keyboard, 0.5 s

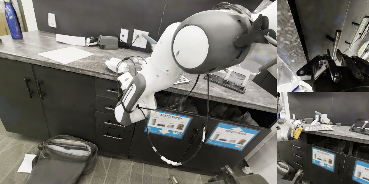R -35 461 702, -34 61 71, -6 74 -67, 25. Camera 358, 9 52 85, 98 -18 0

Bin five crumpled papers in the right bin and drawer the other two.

> s4 x25
